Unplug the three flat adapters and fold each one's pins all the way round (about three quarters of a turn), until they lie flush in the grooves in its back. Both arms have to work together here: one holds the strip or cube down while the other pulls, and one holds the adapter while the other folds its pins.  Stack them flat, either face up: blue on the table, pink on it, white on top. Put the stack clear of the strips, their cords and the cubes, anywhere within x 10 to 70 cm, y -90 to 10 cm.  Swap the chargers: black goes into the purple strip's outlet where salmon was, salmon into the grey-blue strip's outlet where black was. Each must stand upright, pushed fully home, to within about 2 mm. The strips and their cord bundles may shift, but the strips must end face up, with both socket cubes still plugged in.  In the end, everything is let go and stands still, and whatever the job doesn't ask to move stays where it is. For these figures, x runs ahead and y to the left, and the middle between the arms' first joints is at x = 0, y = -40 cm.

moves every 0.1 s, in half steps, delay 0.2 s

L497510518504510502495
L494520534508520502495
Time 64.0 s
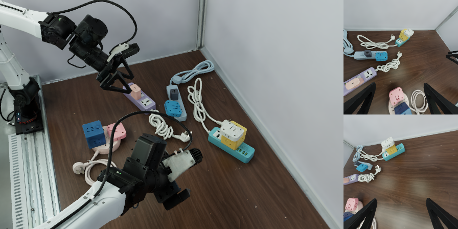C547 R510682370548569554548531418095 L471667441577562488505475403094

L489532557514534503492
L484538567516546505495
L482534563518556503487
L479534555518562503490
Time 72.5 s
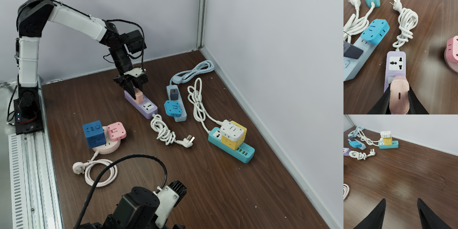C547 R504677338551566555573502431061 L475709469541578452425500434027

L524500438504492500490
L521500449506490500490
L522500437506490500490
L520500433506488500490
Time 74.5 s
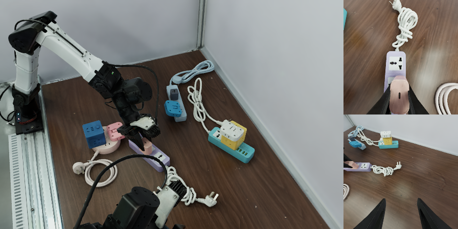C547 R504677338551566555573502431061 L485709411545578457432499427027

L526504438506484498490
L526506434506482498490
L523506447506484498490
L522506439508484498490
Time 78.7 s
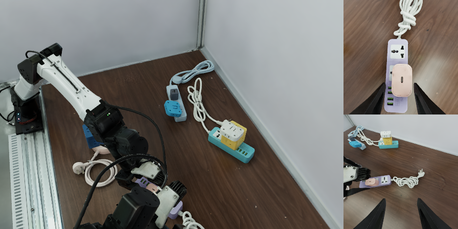C547 R504677338551566555573502431061 L487708376549583473446504416056

L516454599494478502500
L513468577496484502500
L512460573494484500500
L510452572494484496500
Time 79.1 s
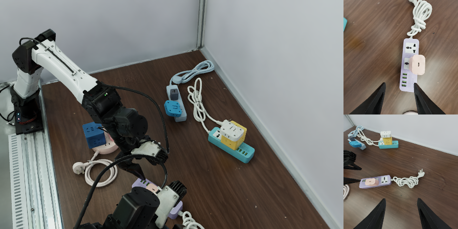C547 R504677338551566555573502431061 L488702387550583477453503412056

L511446583494480498500
L512444567492484494500
L516444571492484494500
L512450573494484496500
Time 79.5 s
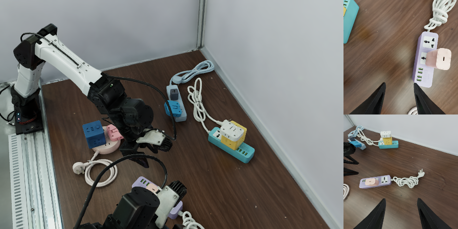C547 R504677338551566555573502431061 L489702398548586482461503408056

L513454583494482498500
L510456566494484498500
L510454570494484498500
L506454570494484498500
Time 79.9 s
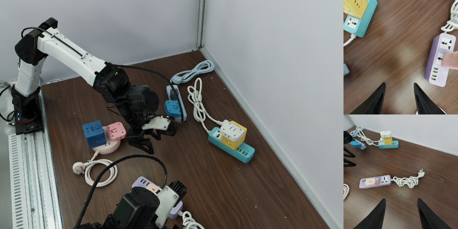C547 R504677338551566555573502431061 L492701410548587487470503405056

L509452582494482498500
L510450568492486494500
L512448569494484494500
L512448567494484494500
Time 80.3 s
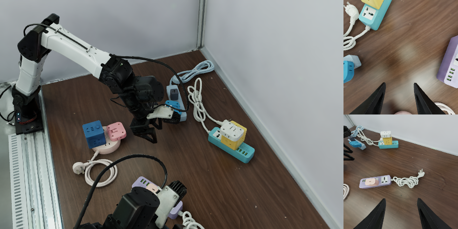C547 R504677338551566555573502431061 L493701421545589493479503402056

L513450577494482498500
L514448563494486494500
R499498514498502504500 L518442567494486492500
R498498528498504506500 L520446567494486492500
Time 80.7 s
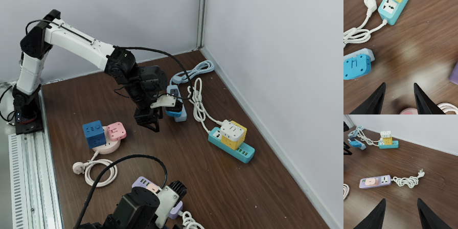C547 R504677338551566555573502431061 L494701433543590497488503401056

R496496540496506508500 L521444577494482494500
R498484534500506504500 L522446561494486492500
R501470546502510506513 L522454565496486494496
R501470556500516508513 L518466565496486498500
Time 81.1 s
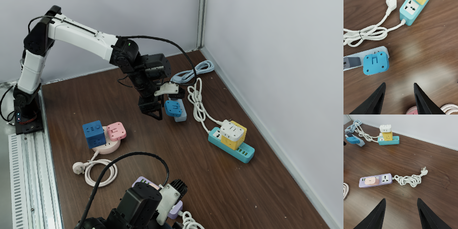C547 R504681341547570553573503431061 L495698444542591501497502400056

R501472576499518512509 L519470577496484502500
R499478556498516508500 L518476565496486500500
R499482548497518510509 L514482569498484502500
R499480548497520510509 L510484570498486504500
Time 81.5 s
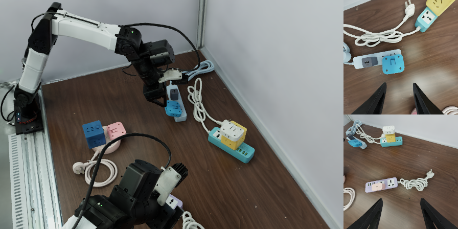C547 R503679351545573551570505429073 L498695455541591505506502400053

R498476564497518512506 L517480577498484502500
R497480552499516510500 L516480567498486500500
R498486534496514508500 L512490561498486500500
R497486520496514506500 L511498547498490500500
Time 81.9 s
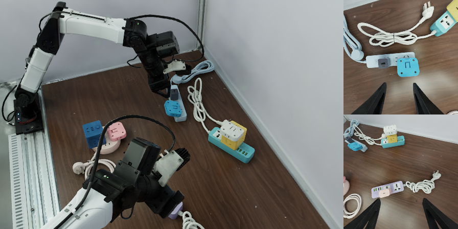C547 R503679361544577547566508425081 L499694465537592508514503401053

R497482524496512504500 L517502541498492500500
R497482524498510504500 L517500541498492498500
R499484514498508502500 L516500531498494496500
R500484504498506500500 L513500519500496494500
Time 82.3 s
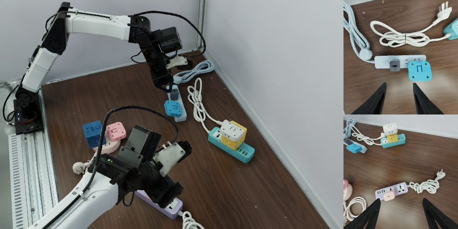C547 R503679365542579543562509422081 L500696472534594510520503402053

R500484500 L514498507500500494500
R500482500 L516502505500500492500
R500482502 L518508505500500492500
R500480504 L520510505498500492500
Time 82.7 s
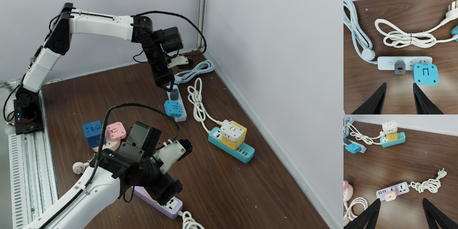C547 R503679366542581542561509421081 L500698475532594510522503402053

R500482504 L518512505498500494500
R500490502 L514510503
L512504503500500494500
R500504498 L512494505500500492500
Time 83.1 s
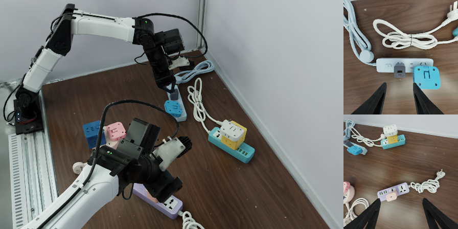C547 R503677367543580542560509421081 L502700475533594510522503402053

L510492505500500492500
L510492503498500492500
L508492504498500494500
L508490504500500494500
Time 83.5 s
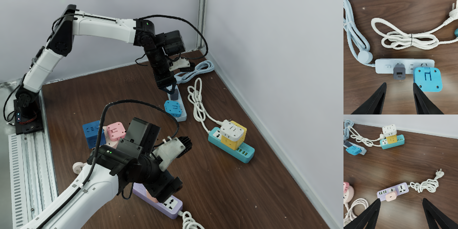C547 R503677366544580541560508420081 L502701475533594510522503402053

L506488504
L504490504
L502492502
L500492502
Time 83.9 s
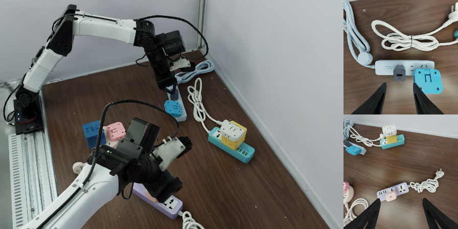C547 R503677366544580541560508420081 L503702475534593511522503403053

L498492500
L498492498
L498492498
L500490498
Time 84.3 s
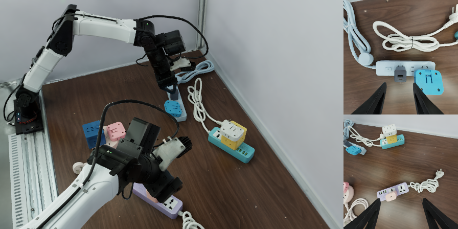C547 R503677366544580541560508420081 L503702476534593511523503403053

L500488498
L500488498
L500490498
L500492500
L500496498
hold
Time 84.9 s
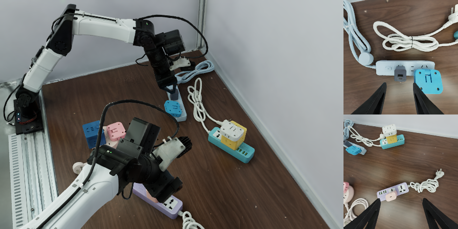C547 R503677366544580541560508420081 L503701476535593511523503403053

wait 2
L506516500500498498500
L510532501500496494500
L514546503500496494500
L520554503500496494500
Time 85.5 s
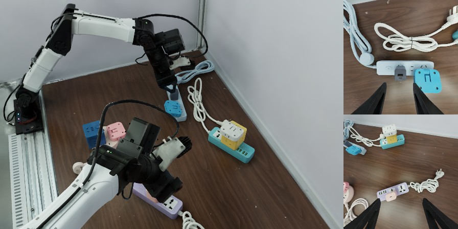C547 R503677366544580541560508420081 L503701476535593511523503403053

L528546504500496494500
L530548506500496494500
L520550505
L512554503
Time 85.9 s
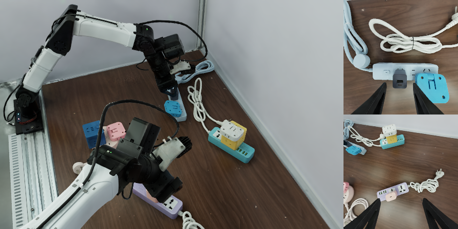C547 R503677366544580541560508420081 L504705476538592511523502403053

L504554504498498506500
L500552502498498508500
L498550502498498508482
L498550502498498508482
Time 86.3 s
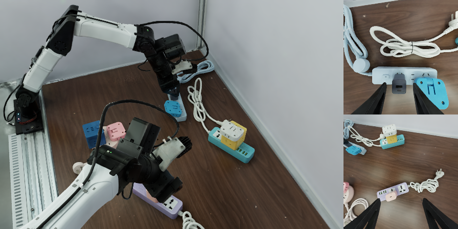C547 R503677366544580541560508420081 L506705476541591511523501403053

L498546502498498508489
L498530502498498506500
L500508502
L502492504
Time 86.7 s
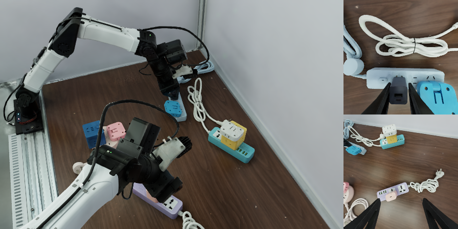C547 R503677366544580541560508420081 L506712476537592511524502403036

L502488502
L502488502
L502488500502500498464
L502488500502500498464
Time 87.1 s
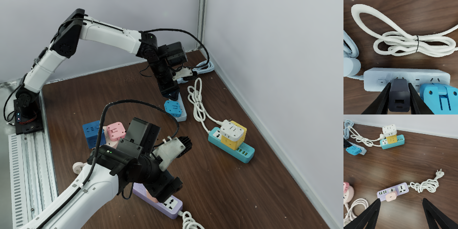C547 R503677366544580541560508420081 L506713476536593511524502403036

L502488500502500498474
L502488500502500498474
L502490500502500498474
L502490500
L502490500
L502490498
L502490498
L493490476500498498490
L483490453500494498490
L470492430500490498490
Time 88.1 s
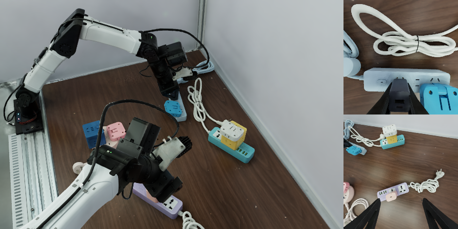C547 R503677366544580541560509420081 L506713476536593511525502403027

L460492408500490498490
L469492422500492498490
L473492425500488496490
L476492433500484494490
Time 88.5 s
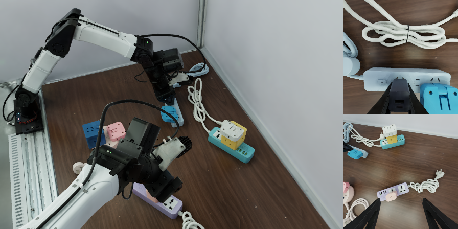C547 R503677366544580541560509420081 L501713467535593512528502404027

L477490451502484494490
L473490444502486496490
L472490430502486496490
L475490443502488496490
